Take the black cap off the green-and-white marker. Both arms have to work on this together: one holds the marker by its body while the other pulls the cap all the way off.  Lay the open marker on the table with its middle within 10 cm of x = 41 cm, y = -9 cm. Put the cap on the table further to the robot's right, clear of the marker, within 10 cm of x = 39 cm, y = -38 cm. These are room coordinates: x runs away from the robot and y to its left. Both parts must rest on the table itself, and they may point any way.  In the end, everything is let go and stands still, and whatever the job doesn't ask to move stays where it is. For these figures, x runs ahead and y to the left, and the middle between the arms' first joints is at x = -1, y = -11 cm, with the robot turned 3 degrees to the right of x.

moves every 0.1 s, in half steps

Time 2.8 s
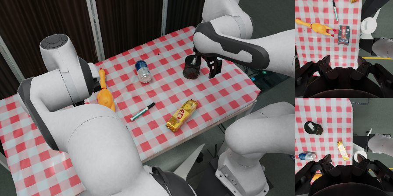C555 R558707426502600496546496411085e610620323 L446705374501600501546500411085e497619268

L514512515501498498494
L530524529501496498494
L550538546503494497489
L564554558502492494494
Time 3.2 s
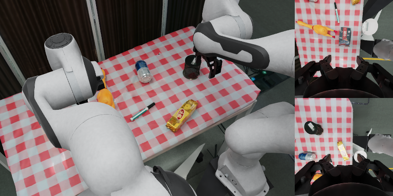C555 R558707426502600496546496411085e610620323 L449706378501600503546502411076e497619269

L565562559501492493495
L565568559498492493494
L562568559498492493495
L565568562501490493494
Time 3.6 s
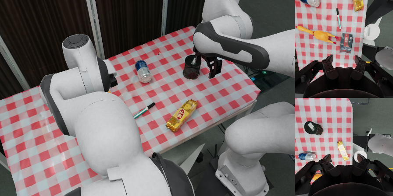C555 R558707426502600496546496411085e610620323 L458713386503600504549502413068e494616275

L552556547500492494500
L550558546500492494494
L552558547501492493494
L558562555502490491495
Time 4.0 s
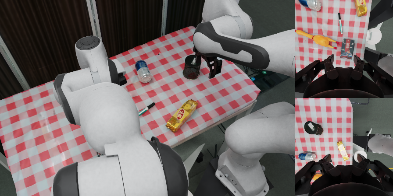C555 R558707426502600496546496411085e610620323 L465720393504600505551502414062e492614283

L550554546501492493500
L550560546500492494495
L553562549500492494494
L559568557501490493495
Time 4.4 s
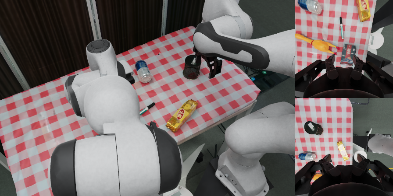C555 R558707426502600496546496411085e610620323 L472728399505600507554503416056e489612291

L550556549499492492500
L549562550499492492494
L548566552499490492494
L552574556499490492494
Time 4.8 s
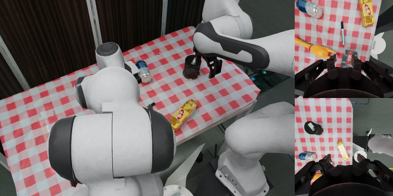C555 R558707426502600496546496411085e610620323 L478736405507599508556503418050e487612301

L547564546499492492500
L546570545499492492495
L546576545501490493495
L547584546501490493495
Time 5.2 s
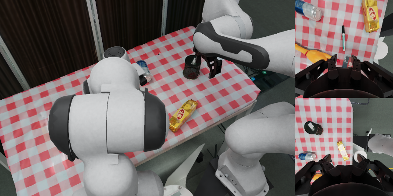C555 R558707426502600496546496411085e610620323 L484745411509599509559502419045e484612312

L541570538500492494500
L538574536498492493494
L531572532500492494494
L525570529500492494494
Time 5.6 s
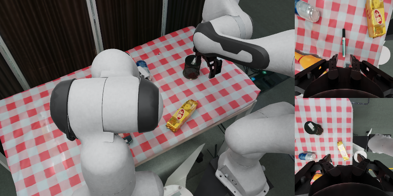C555 R558707426502600496546496411085e610620323 L488754415511599510561502421039e482615323

L520560523500494494500
L518554519500494494500
L515546516501494496500
L515540513501494496500
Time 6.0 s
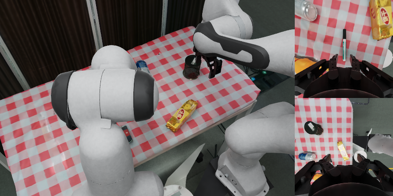C555 R558707426502600496546496411085e610620323 L490761417512599511563501422038e480618330

L514536512500494497500
L513532509500494497500
L513526509500494497500
L511526509
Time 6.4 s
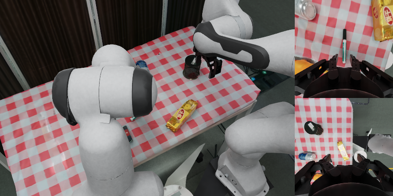C555 R558707426502600496546496411085e610620323 L491764417512599511564501423038e480619334

L509528508
L508530507
L508526507
L506522505
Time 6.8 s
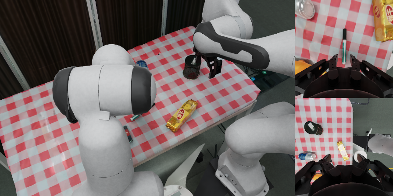C555 R558707426502600496546496411085e610620323 L491766417512599511564501423038e479620335

L505516507
L505512507
L505512507
L505512507
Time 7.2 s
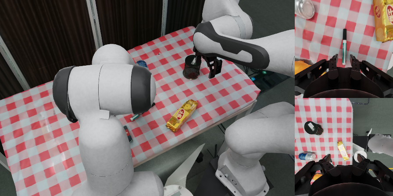C555 R558707426502600496546496411085e610620323 L491766418513599511564501423038e479620336

L505512504
L503510503
L500506503
hold
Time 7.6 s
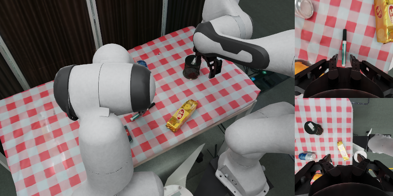C555 R558707426502600496546496411085e610620323 L492768418513599511565500424038e479621338

hold
L498496499
L500496497
L500496497
L500496497
L500496497
L500496497
L500496497
L500496497
L500496497
L500496497
L500496497
L500496497
L500496497
L500496497
hold
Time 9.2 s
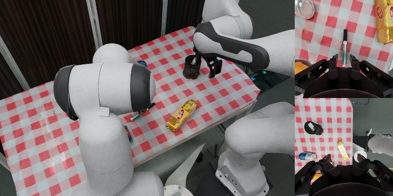C555 R558707426502600496546496411085e610620323 L492768419513599511565500424038e479621338

hold
L498500496
L500500494
L501514496
L503526497
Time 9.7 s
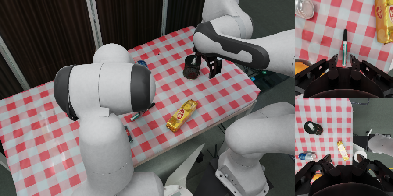C555 R558707426502600496546496411085e610620323 L492768418513599511565500424038e479621338

L506538500
L506548505
L505552510
L505550512
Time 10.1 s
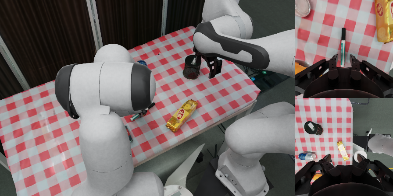C555 R558707426502600496546496411085e610620323 L492771417513599511565500424038e479622340

L502542513
L501534517
L500526518
L501522520
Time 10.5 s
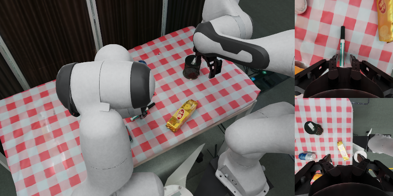C555 R558707426502600496546496411085e610620323 L493773416513599510565500424038e479623342

L501522520503500500494
L501522520501500498494
L501522517501500498491
L501518514
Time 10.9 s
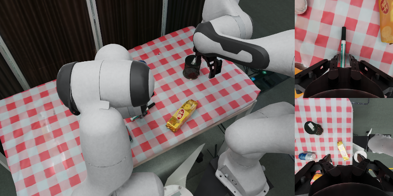C555 R558707426502600496546496411085e610620323 L493775418513599511565500424030e478625344

R483514504498498506494 L499512510500500500493
R468528507494498513494 L499504504
R445550511490496518489 L497496500500500500472
R429570512486494522494 L498492499502500501475
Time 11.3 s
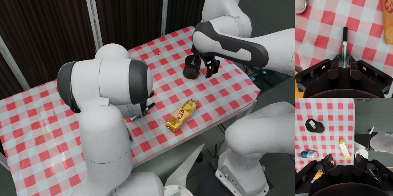C555 R554709427497600496546498411076e610619326 L493777419513598511565500424019e478626346

R429576512486494519494 L498492496502500501476
R427580511486494519494 L498492496500500500486
R424582511486494519494 L498492493500500500486
R423582510486494522494 L498492493500500500486
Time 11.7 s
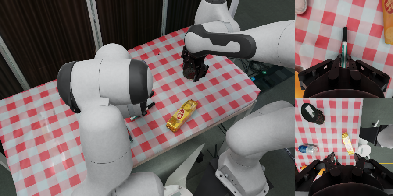C555 R544718429488599491548498412067e607615336 L493777419513598511565500424014e478626346

R441566507488494516500 L498492493
R441566507488494516494 L500486494
R437566509487494518494 L500480494500502500490
R427572511487494521495 L501476493
